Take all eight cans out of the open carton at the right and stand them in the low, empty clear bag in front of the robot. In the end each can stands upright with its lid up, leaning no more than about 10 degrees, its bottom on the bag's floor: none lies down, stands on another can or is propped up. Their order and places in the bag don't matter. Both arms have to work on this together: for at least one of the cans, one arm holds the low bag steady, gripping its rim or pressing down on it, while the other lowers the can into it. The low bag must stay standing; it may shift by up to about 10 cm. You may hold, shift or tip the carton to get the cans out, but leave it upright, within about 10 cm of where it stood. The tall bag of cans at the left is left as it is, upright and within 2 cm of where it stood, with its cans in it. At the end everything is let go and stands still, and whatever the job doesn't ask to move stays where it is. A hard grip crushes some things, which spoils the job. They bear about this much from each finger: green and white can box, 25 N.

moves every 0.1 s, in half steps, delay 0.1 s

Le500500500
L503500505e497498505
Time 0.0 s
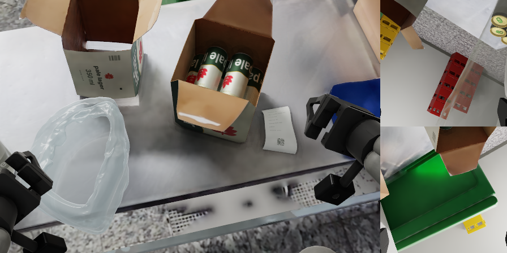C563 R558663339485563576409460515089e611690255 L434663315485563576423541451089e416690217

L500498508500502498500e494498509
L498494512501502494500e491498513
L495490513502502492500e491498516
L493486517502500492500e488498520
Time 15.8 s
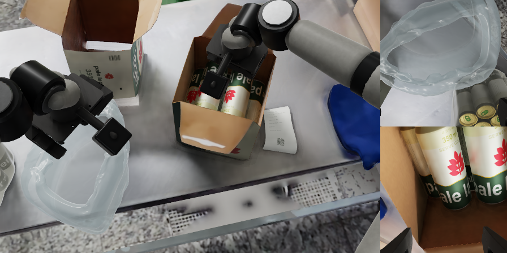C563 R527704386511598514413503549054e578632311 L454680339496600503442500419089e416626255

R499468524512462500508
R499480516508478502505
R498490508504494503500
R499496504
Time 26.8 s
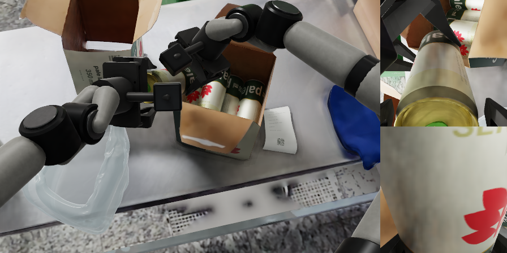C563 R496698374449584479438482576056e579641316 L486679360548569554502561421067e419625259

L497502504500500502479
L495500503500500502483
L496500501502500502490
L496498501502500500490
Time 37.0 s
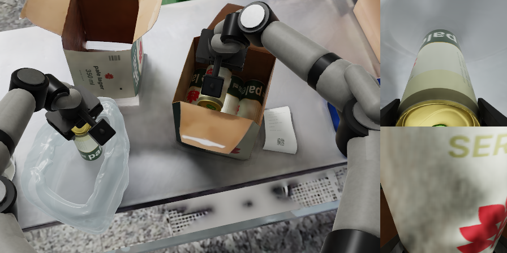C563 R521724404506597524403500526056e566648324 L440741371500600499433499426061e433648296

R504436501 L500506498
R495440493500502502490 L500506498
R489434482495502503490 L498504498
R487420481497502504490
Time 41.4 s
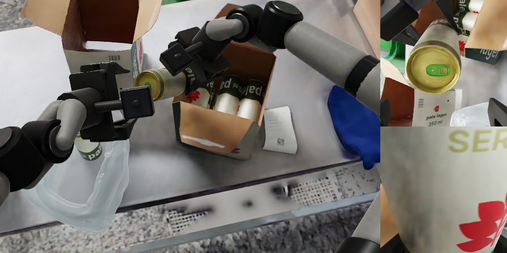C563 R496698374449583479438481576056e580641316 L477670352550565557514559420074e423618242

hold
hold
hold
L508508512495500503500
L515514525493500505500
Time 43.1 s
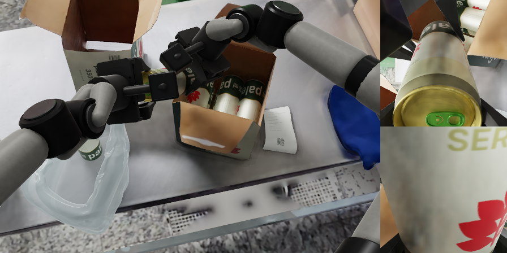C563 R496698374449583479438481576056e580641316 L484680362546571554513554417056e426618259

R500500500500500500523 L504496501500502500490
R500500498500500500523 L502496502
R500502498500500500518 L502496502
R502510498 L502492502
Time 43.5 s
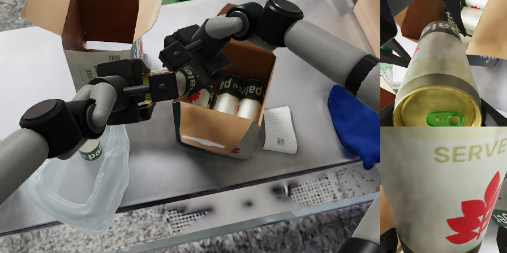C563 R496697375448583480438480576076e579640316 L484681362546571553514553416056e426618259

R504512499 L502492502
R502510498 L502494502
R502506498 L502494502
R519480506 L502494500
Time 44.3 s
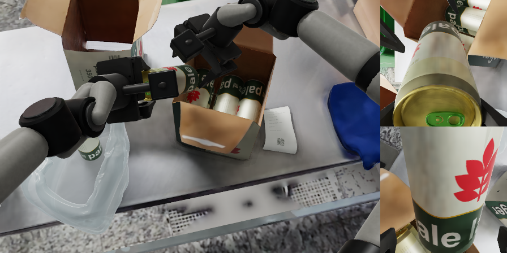C563 R501692376449583479438481576077e581639314 L484680362546571553513554417056e426618259

R541512518524478474496 L451492521471484521490
R538514516522478474500 L456492518471486521490
R537514518522480474495 L458498516467488520490
R537512518521480476500 L458498516467488520490
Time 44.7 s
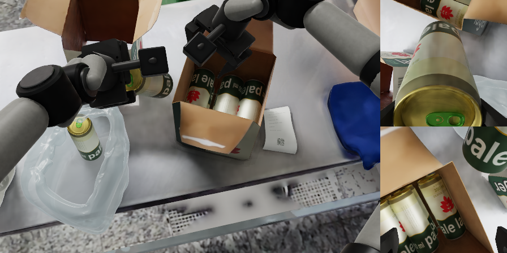C563 R510691381465593489425480563073e580636314 L474679365530587539515536408056e431615264

R537514518522480474500 L456500518469488520490
R540516516522480474500 L454504517471488523490
R540514516522478474500 L454508517471486523490
R539514518524480474500 L458510516469488520490
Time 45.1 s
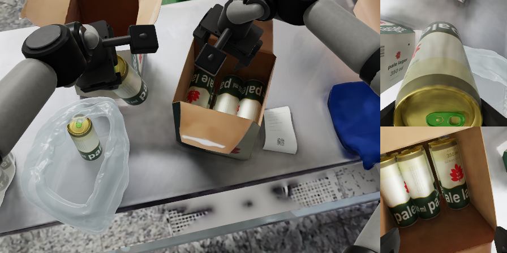C563 R518694385483598500414485549072e580635313 L465679368516597520519517403056e437614272

R524508513513488484500 L474510509481492513490
R519508508511490488494 L476514507484492511490
R522506513513488484494 L474514507481492513490
R522508511513488484500 L461514511481490515490
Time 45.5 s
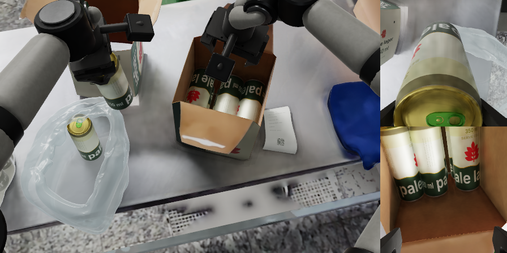C563 R523696388494599509408491539067e579634313 L461679371506600507522506403056e443614279

R515504507508492489500 L477516502486494509490
R513504505508492491500 L488514498491496504490
R515504507510492492500 L491510496495496503490
R517506505508494489500 L488506498
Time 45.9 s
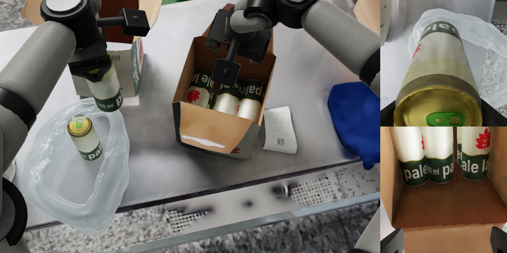C563 R525697389499599515406494533066e579634313 L458680372501600500524500403056e447616284

R517506505508494489500 L488506498
R515504505508492491500 L488506498
R515504505508492491500 L490504498
R511502504505496493500 L495504497
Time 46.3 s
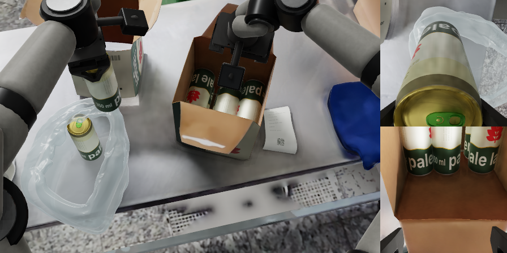C563 R528698391504598521404498528066e580633312 L457680372501600500525500403056e447616284

R506502501 L496502499
hold
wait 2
R500528512 L500506500
R498556522500496498500 L498512498
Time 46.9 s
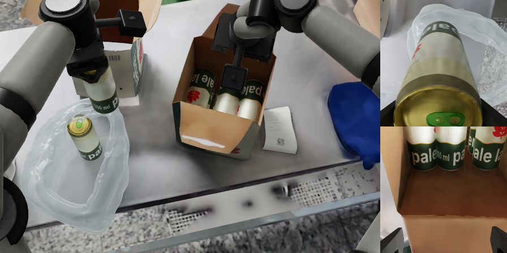C563 R529698392506597524404499527066e580634312 L456681372500600499526499403056e447616284

R497576526 L498516498502500502490
R493556515498496502500 L500512498
R493550517500496502494 L500512500
R493558525502496500494 L500514502
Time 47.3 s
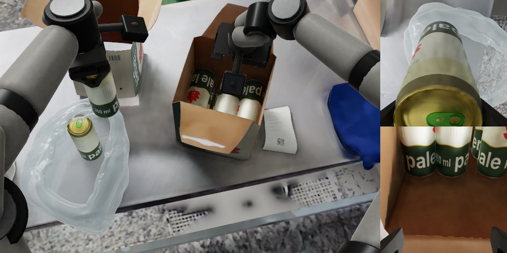C563 R530710395506597524403500525065e578640316 L457684371499600498526499403056e446616284

R493572527500496500500 L500516500
R491554515 L500512500
R491548513 L500512500502500500490
R490554518502498502500 L498514500
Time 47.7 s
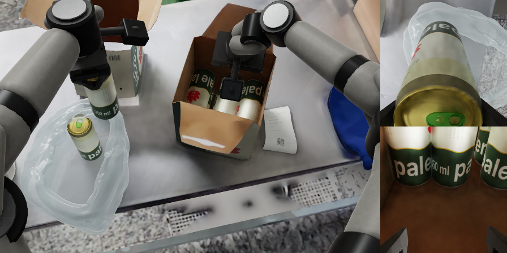C563 R529722400507597524403501522060e574646320 L456686371498600499525499403056e446617284

R492568519 L496516499502500502490
R495558507498498500500 L498512500
R493542503 L500510500
R493534505 L502510500
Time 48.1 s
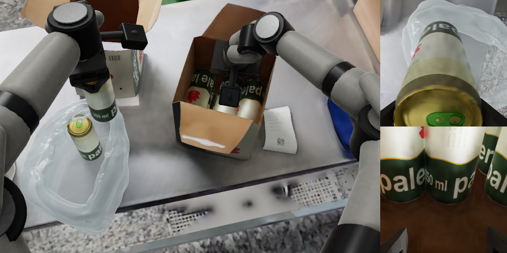C563 R529732402507597524402501521060e572652323 L456688371497600499526500403056e446617285

R495532505 L502510500
R496534501 L500508500
R495524503 L500506500
R498518502 L500506500
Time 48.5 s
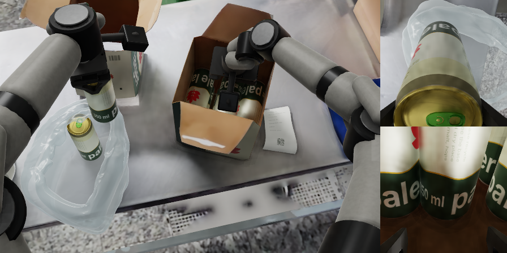C563 R529739402506597524402501520060e570655324 L456689371497600499525500403056e445618285

R497516504 L500506500
R499516504 L498504502
R498516502 L498504502
R497514504 L498504500
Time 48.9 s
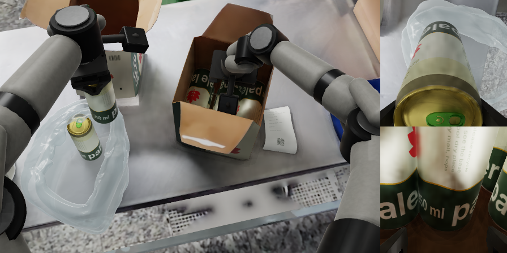C563 R529742402506597524402501520060e570657324 L456690371497600499525500403056e445618285

R497512504
R498506502
R495500503
R497498504
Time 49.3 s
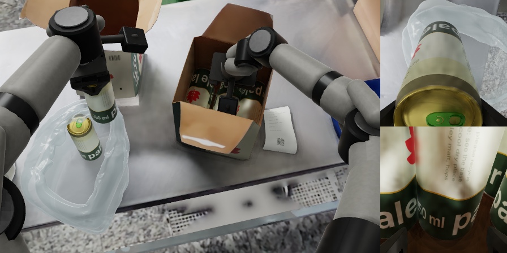C563 R529744402506597524402501520060e569658324 L455690371497600499525500403056e445618285

R497498504
R497498504
R497500504
hold
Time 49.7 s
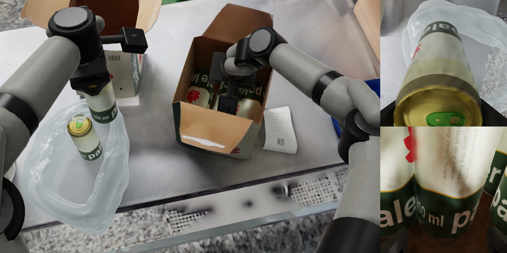C563 R529744402506597524402501520060e569658324 L455690371497600500525500403056e445618285

hold
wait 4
R496520501 L498528502
R492540500 L496554501498500498490
R491542496 L498574500
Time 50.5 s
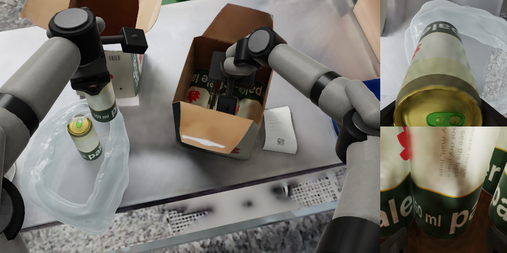C563 R528745403506597525402501521060e568659325 L455692371497600501525502403056e444619285

R489532496 L499582496
R491516502 L505566497
R491514502 L506562499
R492520500 L506568501
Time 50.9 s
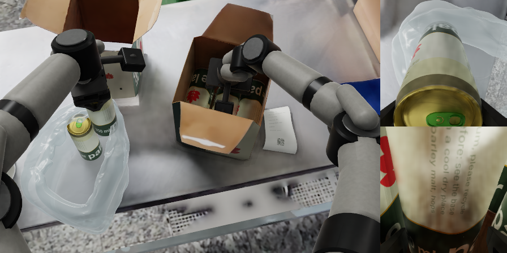C563 R527751403506597525402501521060e566663326 L453707371498600500526500403056e442625289

R490522498 L504576499
R495520497 L505578497
R495516497 L504576499
R496514497 L504562501
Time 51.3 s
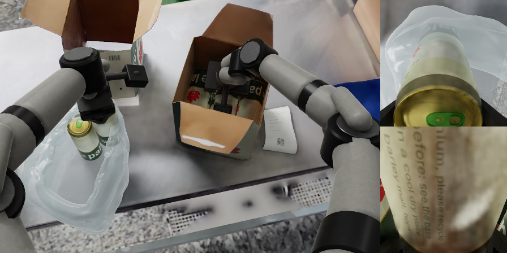C563 R526755404506597525402501521060e565665326 L454721370499600499526499403056e440631293

R498510498500500502482 L502562500
R499506496500500500482 L500564502
R499502496500500500487 L500562502
R498502498500500500487 L504554501
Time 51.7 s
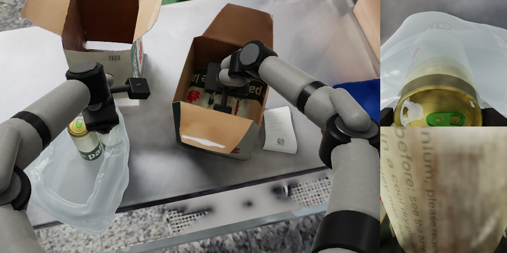C563 R526756404506597525402500521056e564666326 L454733370499600499527499404056e440638296

R500472498500498500487 L504536503
R500442498 L501522504
R501440504 L501512504
R504428509502502498490 L499506504502502502514
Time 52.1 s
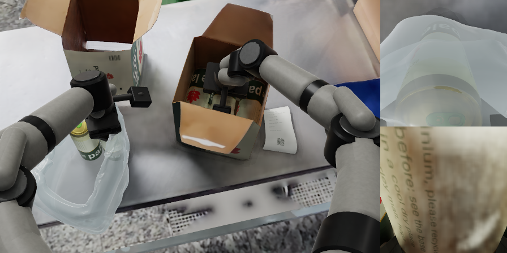C563 R525752403505597525402500519056e566663326 L454740370499600498527499404056e440642298

R504424501 L502502502502502502507
R500412502500502500490
R503438507 L504502503
R504442503502504498490
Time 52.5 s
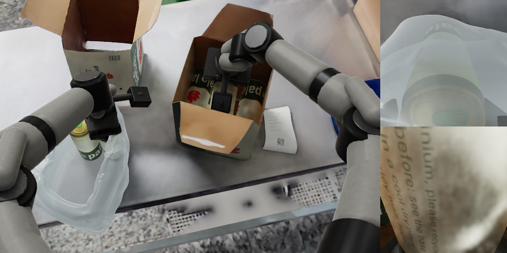C563 R525740403505597525402500521056e568657325 L454740370498600499527500404063e440642298

R502432498500508500490 L504502501
R499410504502508500490
R502432509502506498490
R499420504 L500468498
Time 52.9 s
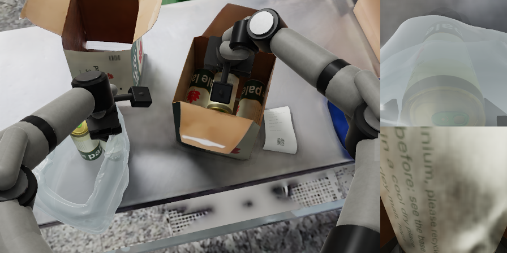C563 R526728403506597524403500525056e570650323 L454740371498600499526500404062e440641298

R498398498500504500490 L500436498
R491370494502504502490 L502400500
R482366490501504506490 L496384501
R464418468494506509490 L503394495505500495500e484448458
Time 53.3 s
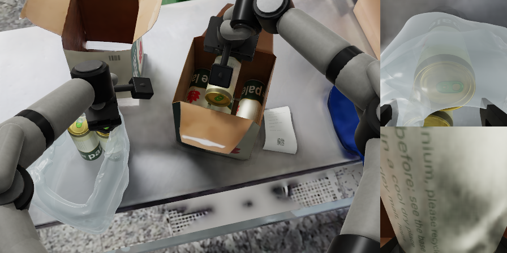C563 R525711402507597523404500528056e571643321 L455727371497600500524501403062e440635295

R452464454489510514490 L512412490510502490500e473458454
R448490445487512514490 L510428482512502490500
R471496464491506506490 L498456487507500493500
R474490468492508509490 L508458489512502490500
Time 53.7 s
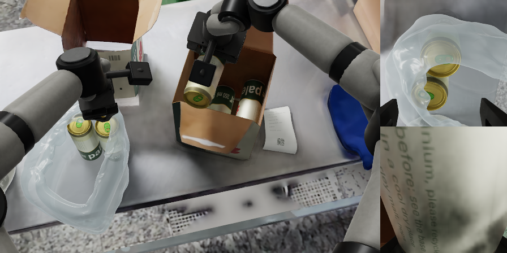C563 R515704394499599516406493534056e572639319 L457712369501600505523504403062e437627288

R461490460487512512490 L517454487517504487500
R446492444485510515490 L522446480520506484500
R464492464490506508490 L510460492514504491500
R470490467487510512490 L513456484519504487505
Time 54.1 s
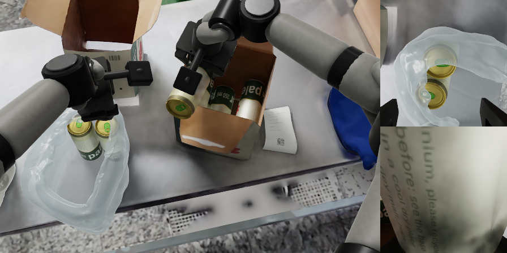C563 R507705385492599507409489541056e574638318 L460703366509598515520513403062e433622279

R466486467482518519490 L525444476526508481505
R475488473487510514490 L520456480519506485500
R484490480487510514490 L509452487521502486500
R485486483482516521490 L523444478526508481500
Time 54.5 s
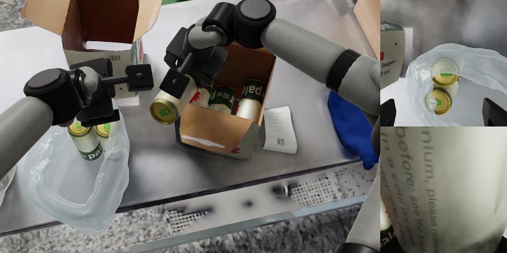C563 R502704380484599500414486549056e574638317 L464696363518595526516524404066e429620270

R490484490487512516490 L521460478517506485500
R487480493487512516490 L509454484519502485505
R484478491481516523490 L520446480526506481505
R489482494486512518490 L520460480517506485500
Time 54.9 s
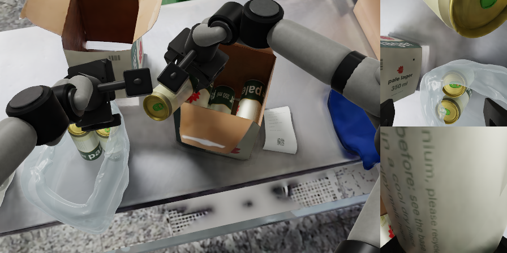C563 R500703377474596491420484558056e576639317 L467688360528588538515536408068e425619260

R495486497489512514490 L509460484515504487500
R489482494487512516490 L514458482517504485500
R487478493488512518490 L519458477520506484500
R493482496493508513490 L506476489512502490500
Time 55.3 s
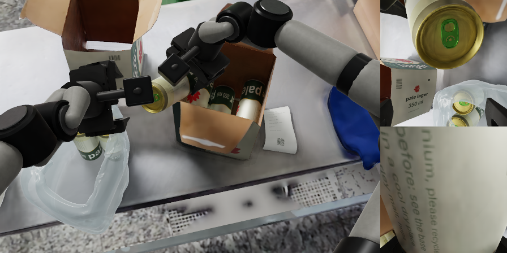C563 R498701376462591483429482568056e578641317 L473679356540577549513548413070e423619251

R493484496494506509490 L504484489507500493505
R491484496494506511490 L508480489507502493505
R489482496494506511490 L511478488510504492500
R494484499496504509490 L506480491508502491500
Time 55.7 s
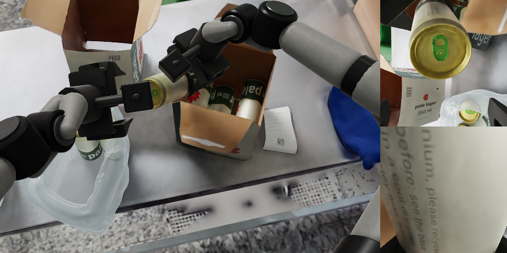C563 R498701375456588481433482572056e579642317 L474675354545572553514553416074e422619246

R494484499496504507490 L506486491505500493500
R492482498496504507490 L506488491505500495500
R490482498496504509490 L508488491505502495500
R492482498496504509490 L507486493505502493500
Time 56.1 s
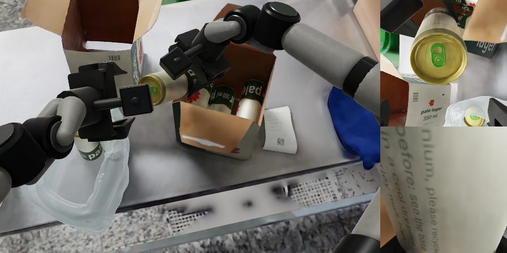C563 R497700374452585479436483575056e580642316 L476672352548568555514556419074e422619243

R494484499496504507490 L503488495505500495500
R494486499 L503494495
R492486500 L503498496
R494484501
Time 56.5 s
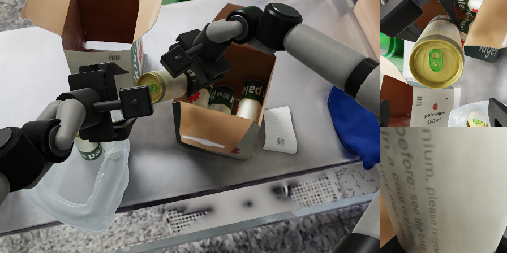C563 R497700374450584478438483576056e580643316 L476670352549566557515558420074e422619242

R494484501
R496488501
R498492500
R500494500
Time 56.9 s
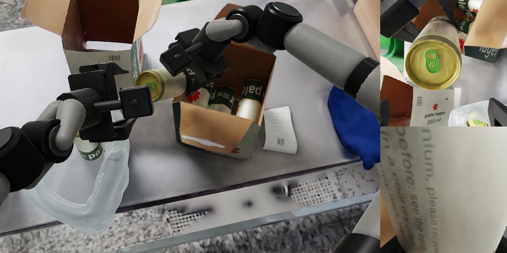C563 R496699374449583478438482577056e580643316 L476670352550566557515558420074e422619242

R500496500
hold
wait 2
L510504510498500502500
L522510523495500505500
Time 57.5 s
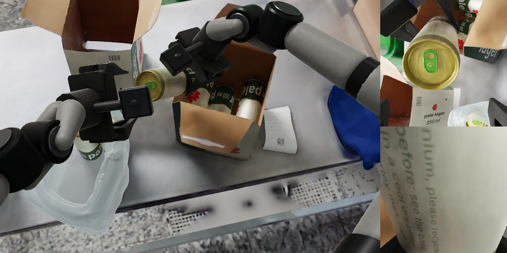C563 R496699374449583479438482577056e581642316 L477670351550565557516558420074e422619243

L532518533492500509500
L537518538492502509500
L534528535493500505495
L530534533498500502495
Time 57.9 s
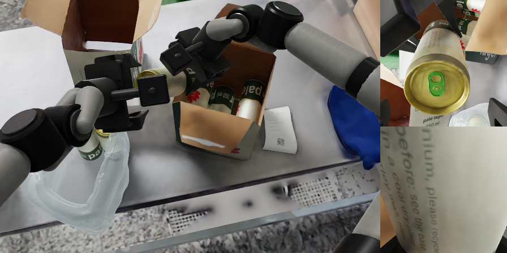C563 R496698374449583479438482577056e581642316 L482673357547570554513555418074e423618251

L522530523500500500495
L513522517
L504510513500500502494
L500506508500500502495
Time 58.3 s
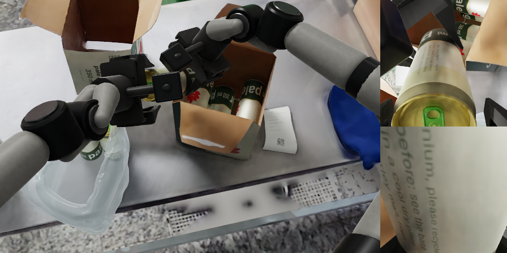C563 R496698374449583479438482577056e581642316 L486678361547570553513554417067e424619258

L501500506500500502479
L499500504500500502482
L500502502500500502490
L500500502500500502490
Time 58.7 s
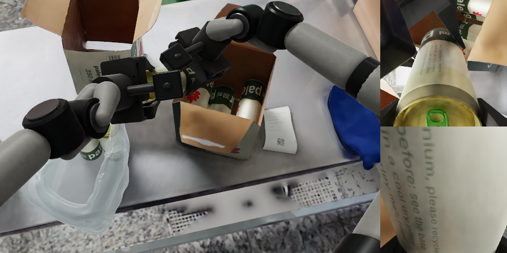C563 R496698374449583479438482577056e581642316 L486678361547570554513554417056e424619259

R500500502500500500523 L500500502500500502490
R500500502500500500523
R500502500500498498518
R503512496 L500494502
